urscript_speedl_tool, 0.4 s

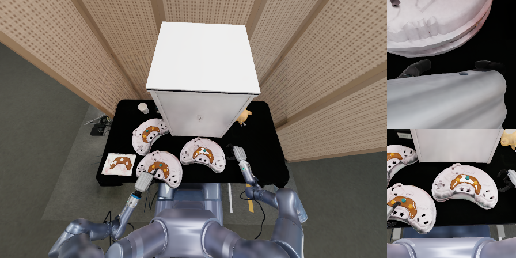R 276 881 163, -61 79 11, 11 -6 99, 74, tips 3 89 126, -6 149 141, -14 88 86, -30 82 72, -47 87 66. L -248 856 1, 34 91 25, 25 -34 91, 77, tips -14 92 132, -9 154 141, 8 84 88, 24 83 75, 41 91 65. Camera 901, 2 93 37, 100 -2 0

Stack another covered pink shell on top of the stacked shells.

speedl(in_tool([0.000, 0.000, 0.000, 0.00, 0.00, 0.00]), a=5) # right
rq_move(51) # right
set_thumb([0.000, 0.000, 0.000]) # right
set_index([0.000, 0.000, 0.000]) # right
set_middle([0.000, 0.000, 0.000]) # right
set_ring([0.000, 0.000, 0.000]) # right
set_little([0.000, 0.000, 0.000]) # right
speedl(in_tool([0.006, -0.008, 0.020, 0.00, 0.00, 0.00]), a=5) # left
rq_move(30) # left
set_thumb([0.000, 0.000, 0.000]) # left
set_index([0.000, 0.000, 0.000]) # left
set_middle([0.000, 0.000, 0.000]) # left
set_ring([0.000, 0.000, 0.000]) # left
set_little([0.000, 0.000, 0.000]) # left
